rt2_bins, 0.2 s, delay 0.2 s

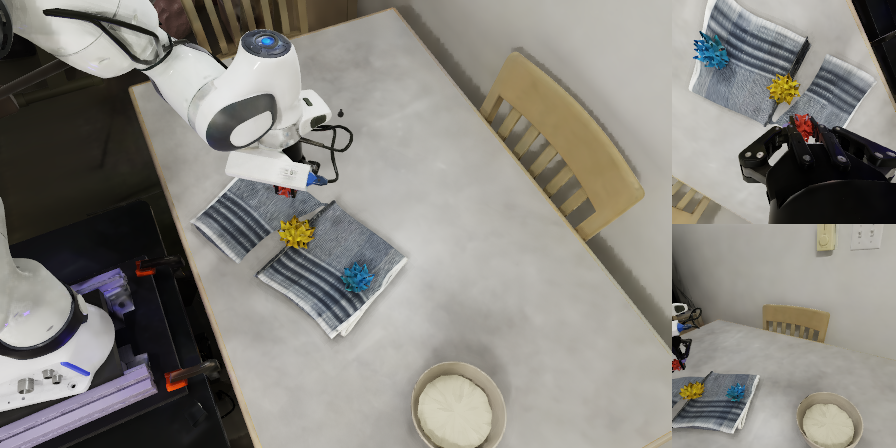R 448 104 113, -1 0 -100, -77 63 1, 28. Camera 290 -465 931, 22 47 -85, 91 -42 0

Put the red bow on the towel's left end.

0 105 139 113 127 128 128 254
